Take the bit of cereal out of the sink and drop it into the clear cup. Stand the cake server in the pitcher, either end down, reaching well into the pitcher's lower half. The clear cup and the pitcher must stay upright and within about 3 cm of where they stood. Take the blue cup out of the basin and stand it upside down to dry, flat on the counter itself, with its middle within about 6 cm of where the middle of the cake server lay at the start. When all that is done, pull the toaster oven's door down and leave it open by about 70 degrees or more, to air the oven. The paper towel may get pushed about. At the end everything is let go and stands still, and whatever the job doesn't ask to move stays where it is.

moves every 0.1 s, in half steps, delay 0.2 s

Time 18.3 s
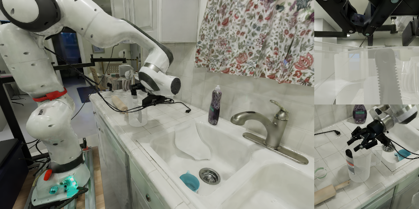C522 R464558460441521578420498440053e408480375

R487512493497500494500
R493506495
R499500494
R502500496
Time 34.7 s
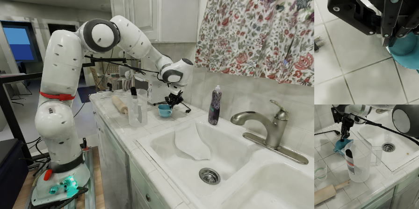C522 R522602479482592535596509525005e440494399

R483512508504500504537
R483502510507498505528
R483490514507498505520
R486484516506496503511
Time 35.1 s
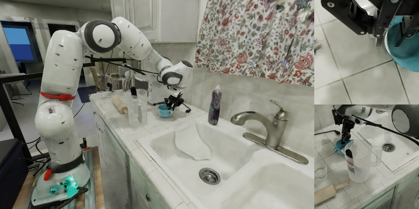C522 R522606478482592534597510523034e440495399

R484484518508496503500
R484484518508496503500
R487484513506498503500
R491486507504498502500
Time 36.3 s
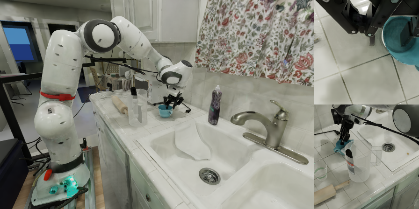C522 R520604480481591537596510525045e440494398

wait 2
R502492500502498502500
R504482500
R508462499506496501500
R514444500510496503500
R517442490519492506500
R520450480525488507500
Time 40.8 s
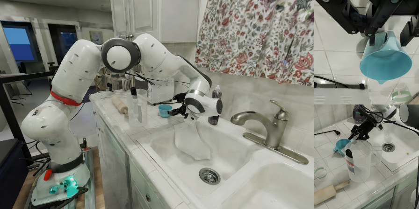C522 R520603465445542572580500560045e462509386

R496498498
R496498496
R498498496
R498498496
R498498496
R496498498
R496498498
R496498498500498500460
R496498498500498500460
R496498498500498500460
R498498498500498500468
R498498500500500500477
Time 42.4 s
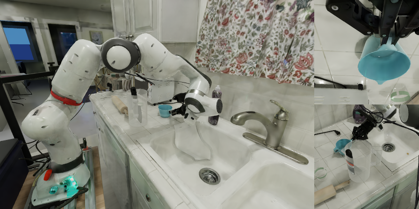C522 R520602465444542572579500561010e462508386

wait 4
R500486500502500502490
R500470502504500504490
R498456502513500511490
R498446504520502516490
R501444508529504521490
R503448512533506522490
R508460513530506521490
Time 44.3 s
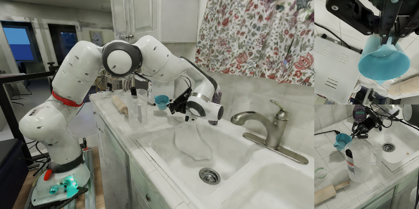C522 R516590466439519577560448561010e464510381

R519508504574482409491
R519510506581480398490
R519510508594478385490
R519510506596476383490
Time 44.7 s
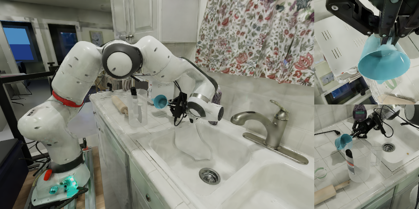C522 R516589465439518577519409536010e465511379

R517510506573484411491
R519510506574482407490
R519510506583480398490
R517510506594478383490
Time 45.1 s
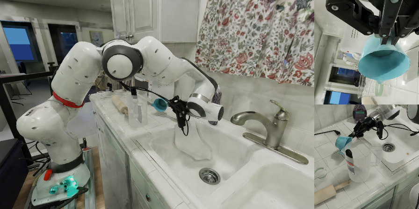C522 R516589465438518577469405497010e465511377

R517508506597476380491
R517508504574484409491
R517508504567486418491
R515508506567486418491
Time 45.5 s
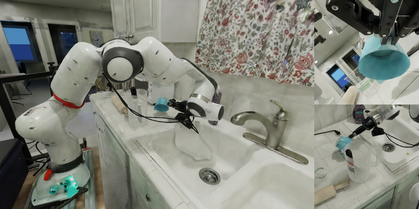C522 R516589466438518577430444457010e466512375

R513508507562488425491
R513508507553490436491
R505520511531494454491
R498532516512498466491
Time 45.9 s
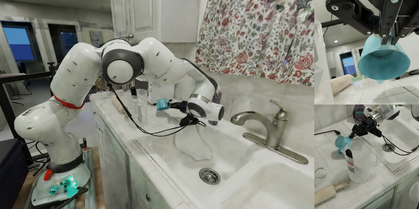C522 R517589466438518577421485440010e466512374

R494550519495500470491
R492564519482500468491
R493570513476500464491
R497568506474500465490
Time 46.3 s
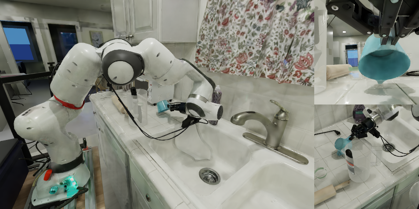C522 R516595467440526576421495439010e466511374

R496556500479500470490
R499552494481500474490
R501550492483500478490
R503548490486500479490
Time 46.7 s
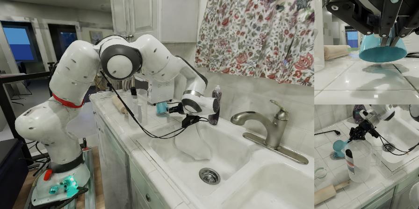C522 R516602469443541571421497439010e463509377

R503542492488500481490
R503536494490500483490
R504534496490500483490
R504532496490500485490
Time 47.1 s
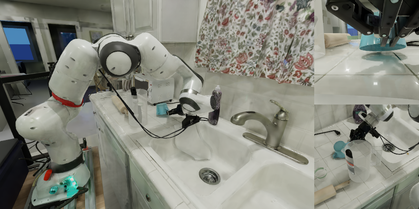C522 R516607468446549568421497439010e462507379

R504532496490500485490
R502528496490500487490
R502522496493502489530
R502516496495502491530
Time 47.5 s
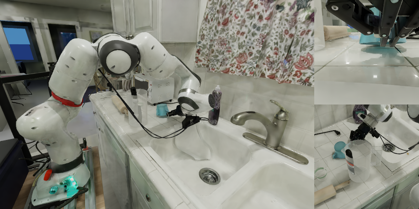C522 R516610468447554566421498439010e461507380

R502512496497502492529
R504510496499500492520
R504508496499500494511
R502506498
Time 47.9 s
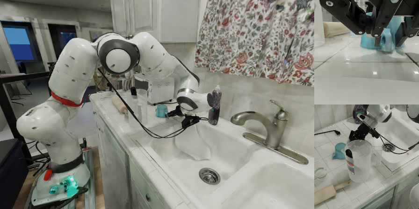C522 R516611468448556565421498439038e461506380

R500504498
hold
hold
hold
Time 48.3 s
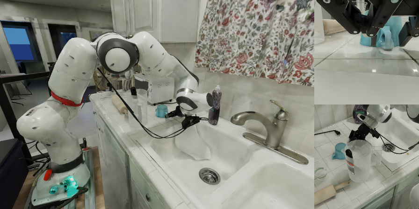C522 R516612467449557565421499439041e460506381

hold
hold
hold
hold
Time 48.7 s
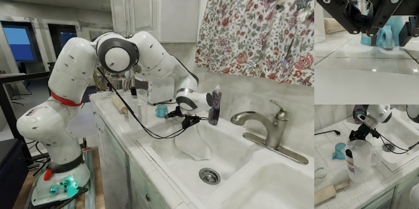C522 R516612467450557565421500439041e460505381

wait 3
R504492498500502500500
R507484493
R516466480496504498500
R523450469492504497500
R526436449483506494500
R527428433477508493500
R521432417467510492500
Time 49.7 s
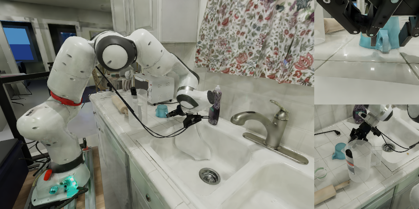C522 R520608464453561564420502440041e457503380

R512442406461512490500
R500460426467510494500
R497468424467512492500
R499474420463514490500
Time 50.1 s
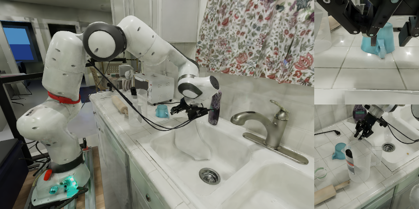C522 R525598453461573556417499444041e450496379

R500482432467514492500
R504480429465514490500
R507478423460516486500
R507484437466514488500
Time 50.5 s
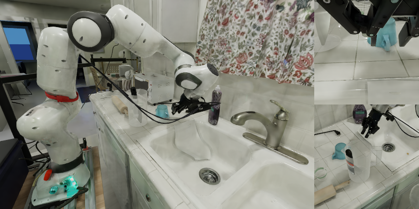C522 R525594442467582546415495448041e442491379

R508488431466516486500
R511496420462516486500
R510502430468514487500
R510512426468514487500
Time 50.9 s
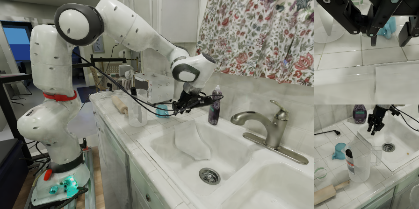C522 R528591431476591533412494453041e435488379

R513522420466516486500
R511526422466516488500
R511530420466516488495
R513534418466516486495
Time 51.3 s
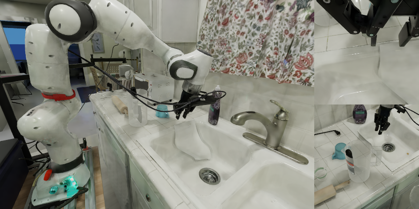C522 R530593419484597520409493459041e431486379

R515534422468516485500
R515536418468516485500
R515536416466516484500
R515534420468514485500
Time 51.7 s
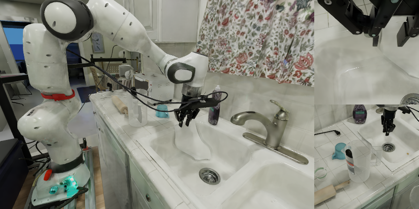C522 R532598407491600505406494465035e430485378

R516540424470514485500
R518544426470514485500
R518548432472514485500
R521560437476512487500
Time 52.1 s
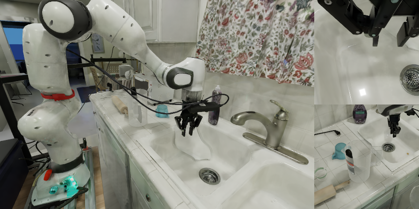C522 R534603394498599489404495471035e430485378

R526572445479512488500
R528580449481510490500
R531588452483510492500
R533592456485510492500
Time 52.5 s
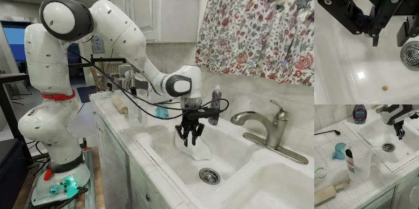C522 R536611383503597477403497475035e433487377

R534596458487508491500
R529574473491508493500
R529574473491508493500
R533576470489508491500
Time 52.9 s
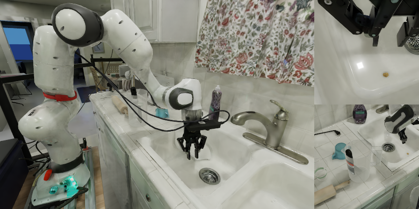C522 R538623376505595471403498478035e441490377

R538584464487508489500
R535570474489506493500
R539574473489506493500
R543578469489506491500
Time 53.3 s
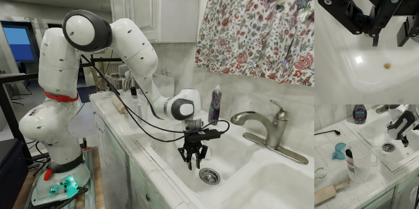C522 R539633370507594466402500480035e447494377

R546584465487508489500
R541574471489506491500
R540570477491506493500
R538562482491506493500
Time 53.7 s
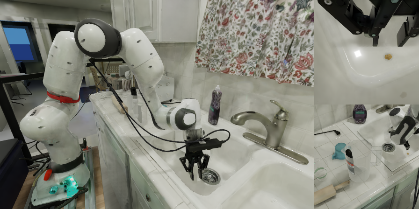C522 R542642365508592461402501481035e453499378

R536556484493506493500
R535550486493504493500
R533546488493504493500
R529540491495504492500
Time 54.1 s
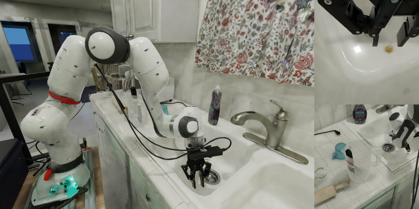C522 R544648362509590458402501483035e459504379

R527536493495504492500
R525534493497504492500
R525534493495504494500
R525534493495504494500
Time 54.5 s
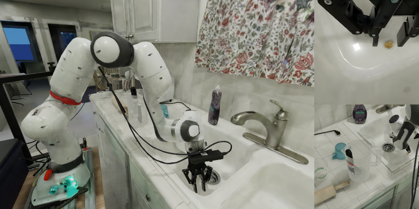C522 R545651360509589456401502483035e461507380

R524530495497502494500
R522526500497502494500
R520522502497502494500
R520518502497502494500
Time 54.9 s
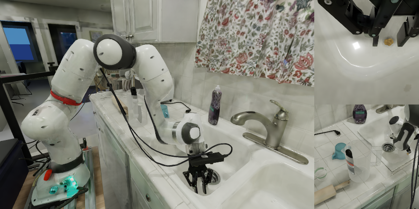C522 R545654359510589455401502483035e462508380

R521518504499502494500
R519518504
R516518502
R510514501
